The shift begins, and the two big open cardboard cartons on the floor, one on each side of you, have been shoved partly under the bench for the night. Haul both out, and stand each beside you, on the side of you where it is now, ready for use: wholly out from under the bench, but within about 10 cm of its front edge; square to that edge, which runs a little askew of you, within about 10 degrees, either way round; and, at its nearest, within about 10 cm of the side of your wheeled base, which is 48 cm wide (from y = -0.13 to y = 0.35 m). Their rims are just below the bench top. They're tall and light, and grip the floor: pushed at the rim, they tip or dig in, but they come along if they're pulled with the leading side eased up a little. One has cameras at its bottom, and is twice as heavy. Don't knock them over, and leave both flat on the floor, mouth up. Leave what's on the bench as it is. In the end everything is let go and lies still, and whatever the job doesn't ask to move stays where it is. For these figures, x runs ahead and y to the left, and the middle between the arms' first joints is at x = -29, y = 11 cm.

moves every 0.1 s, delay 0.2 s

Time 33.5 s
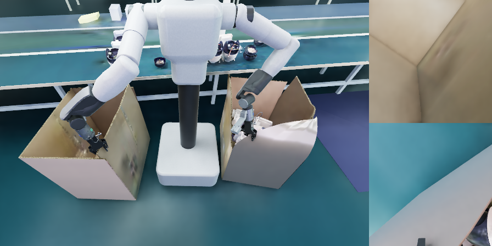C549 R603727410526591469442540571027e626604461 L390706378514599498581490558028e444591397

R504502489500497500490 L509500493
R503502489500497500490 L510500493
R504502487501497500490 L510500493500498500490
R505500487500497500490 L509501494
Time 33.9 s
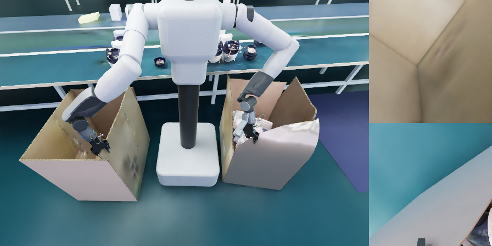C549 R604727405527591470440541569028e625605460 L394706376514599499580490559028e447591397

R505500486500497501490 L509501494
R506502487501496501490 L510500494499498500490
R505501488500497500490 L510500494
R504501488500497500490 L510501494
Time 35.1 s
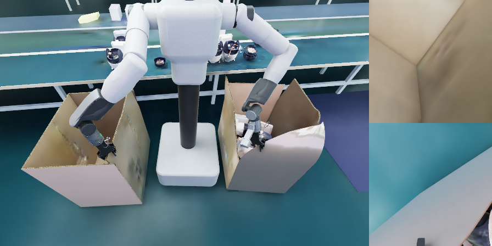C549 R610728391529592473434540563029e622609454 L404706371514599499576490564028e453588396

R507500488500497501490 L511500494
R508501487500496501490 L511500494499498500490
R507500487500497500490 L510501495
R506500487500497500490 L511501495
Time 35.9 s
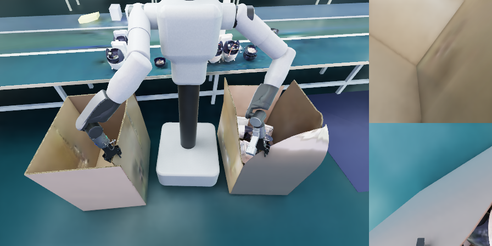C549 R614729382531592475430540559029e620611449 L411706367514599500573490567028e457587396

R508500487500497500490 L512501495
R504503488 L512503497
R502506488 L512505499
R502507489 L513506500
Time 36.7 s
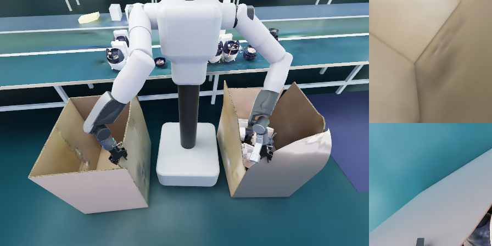C549 R616732375532592476428540557030e616615445 L419709366514599499572490569027e460586396

R500500500500500500524 L500500500500500500525
R500500500500500500517 L500500500500500500518
R495502503 L501502502
R495503504 L502503504
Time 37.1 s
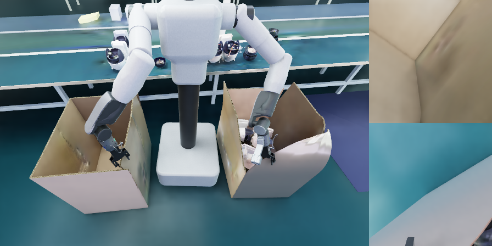C549 R618731372534591474429542556053e615615444 L419708364513599498572492569050e459585396

R496504505 L502503505
R496504505 L502503505
R496504505 L502503505
R496504505 L502503505
R495500507502500501514 L501497505501500499511
R493496509502500501514 L500491506501500500511
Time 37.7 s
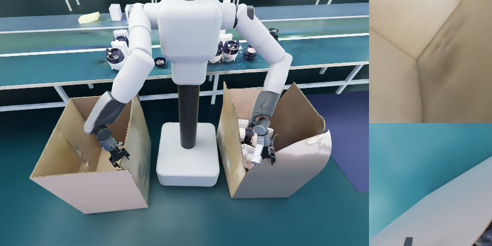C549 R618731372533591474429543556053e616615444 L419708364513599498572492569051e460584395

R493495513502500502508 L499486504500501500507
R496498518503499501500 L499485503
R502502528506499499500 L498485503
R500502528506499500500 L498485503e499484498
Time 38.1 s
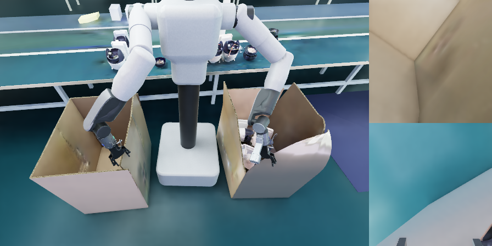C549 R614726368531590469429544555066e617613445 L419705366513599498572491569061e461582395

R502503527506499500500 L499486502e498485498
R502503526507499499500 L497488503
R501503526507499499500 L495489506
R500502524506499500500 L494489508
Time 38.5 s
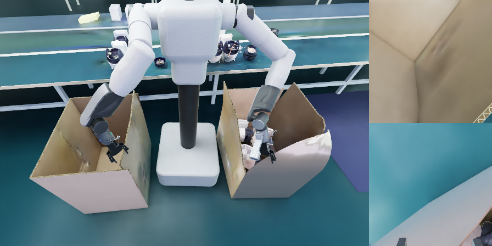C549 R612722371532590469429544555066e619611447 L418699367513599498572492569061e461576394

R502503526506499500500 L493488508
R502502526506499500500 L494488507
R502503526506499500500 L494488507
R501503525506499499500 L494488507
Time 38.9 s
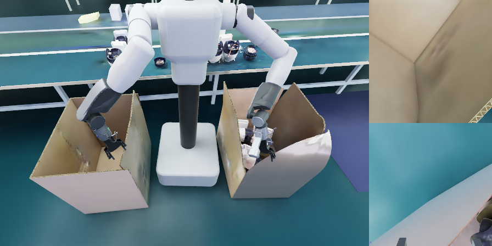C549 R611718372531590469429544555066e621610448 L415695370514599498572491569061e461573394

R501503525507499499500 L492489507501500499500
R501506524507499500500e504493498 L495494504
R504509522506499500500e503494498 L498498501
R505510519505500499500
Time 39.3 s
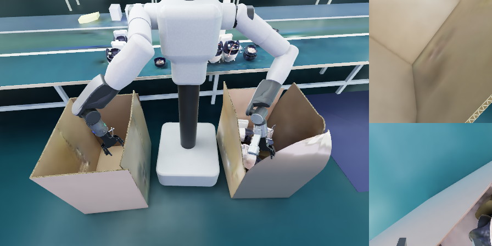C549 R610715374531590470429544555066e622608449 L413691373515599499572490569061e461572394

R504511519506499499500
R504512520506499500500
R504511520506499500500
R504508515504499500500
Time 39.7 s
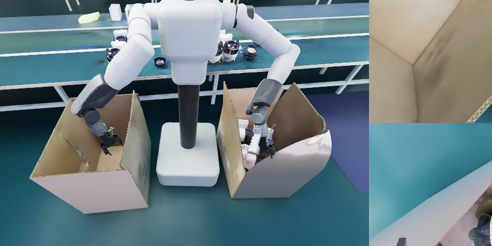C549 R610715375532590471429543555066e623607449 L412690373515599499572490569061e461572394

R503505510
R501503506
R500502503
R500501502
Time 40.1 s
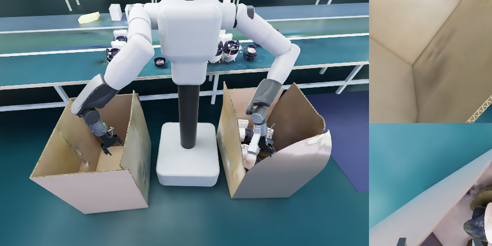C549 R611717378532591473428541556066e623607449 L413690373515599499572490569061e461572394

hold
hold
hold
hold
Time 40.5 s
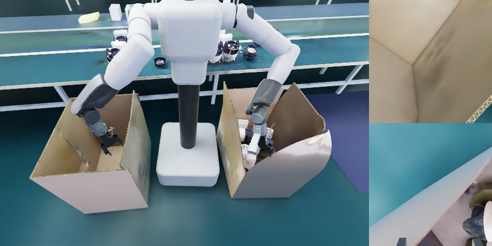C549 R611717378532591474428541556066e623607449 L413690373515599499572490569061e461572394

hold
hold
hold
hold
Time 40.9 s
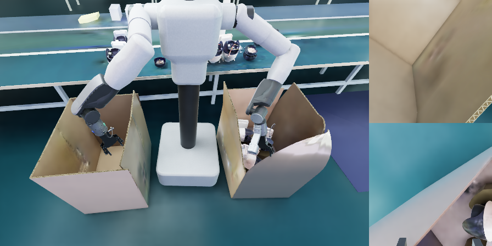C549 R611717379532591474428541556066e623607449 L413690373515599499572490569061e461572394

hold
hold
hold
hold
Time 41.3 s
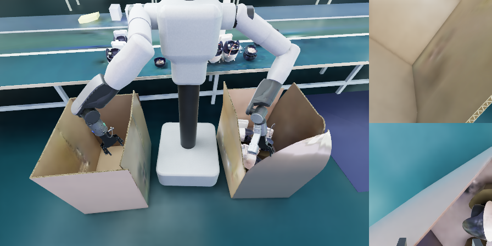C549 R611717379532591474428541556066e623607449 L413690373515599499572490569061e461572394

hold
hold
hold
hold
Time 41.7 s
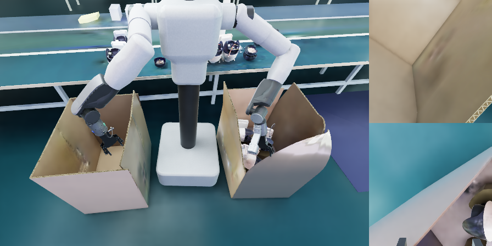C549 R611717379532591474428541556066e623607449 L413690373515599499572490569061e461572394

done
